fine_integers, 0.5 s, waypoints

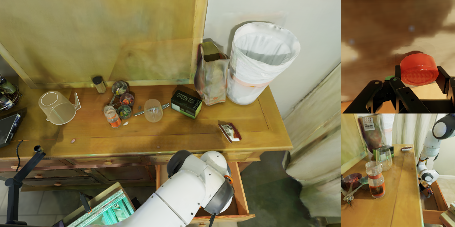R 463 138 -445, 20 54 -82, -78 59 20, 52. Camera 167 -7 820, 30 43 -85, 81 -58 -1
46308,13777,-44481,-11056,23970,5912,5230

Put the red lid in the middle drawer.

46247,13802,-45629,-11161,23994,5863,4008
